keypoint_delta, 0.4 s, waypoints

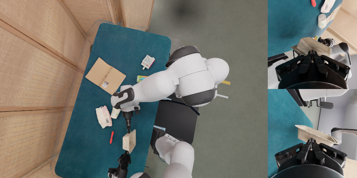R -33 880 -186, 5 27 -96, 10 -96 -27, 1. L -41 875 -323, 26 29 92, -55 -73 39, 1. Camera 1021, 0 99 13, 100 0 0

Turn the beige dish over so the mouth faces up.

R489503473511511505497522505 L493509500498525493502508496
